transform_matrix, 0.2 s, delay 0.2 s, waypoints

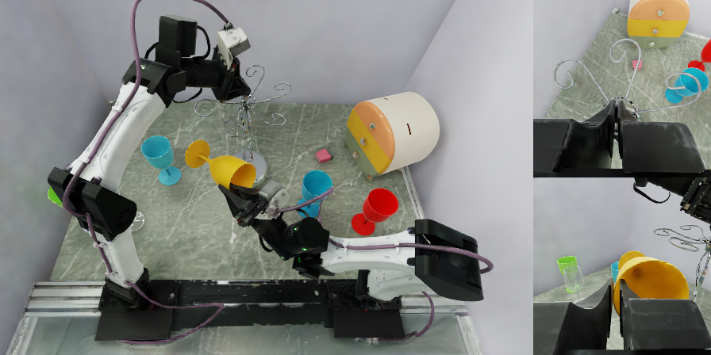R 179 61 310, 62 69 37, 74 -67 0, 6. L 424 22 368, 40 -84 -36, -91 -42 -4, 4. Camera -124 -4 854, 52 -4 -86, -1 -100 4
right matrix: -0.250 0.742 0.622 0.179 -0.270 -0.671 0.691 0.061 0.930 0.005 0.368 0.310; gripper: 0.006
left matrix: 0.119 -0.908 0.401 0.424 -0.339 -0.417 -0.843 0.022 0.933 -0.035 -0.357 0.368; gripper: 0.004

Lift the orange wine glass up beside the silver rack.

right matrix: -0.243 0.739 0.628 0.180 -0.258 -0.673 0.693 0.061 0.935 0.006 0.354 0.310; gripper: 0.000
left matrix: 0.107 -0.904 0.413 0.428 -0.327 -0.424 -0.844 0.020 0.939 -0.045 -0.341 0.370; gripper: 0.057
